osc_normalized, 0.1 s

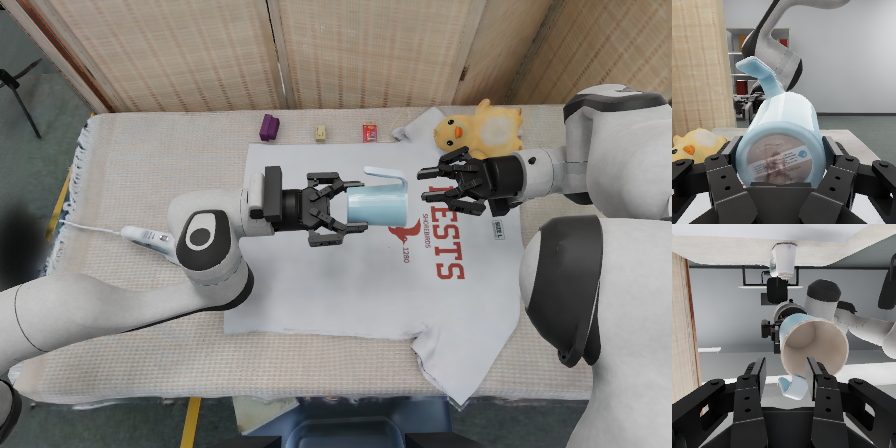R 527 -177 225, -9 100 0, -100 -9 0, 36. L 488 -49 222, 3 -100 0, -100 -3 0, 67. Camera 185 -22 842, 40 2 -92, -1 -100 -3

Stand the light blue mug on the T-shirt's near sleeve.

[0.001, 0.001, 0.003, 0.000, 0.000, 0.000, 0.15, 0.000, 0.000, 0.000, 0.000, 0.000, 0.000, 0.36]
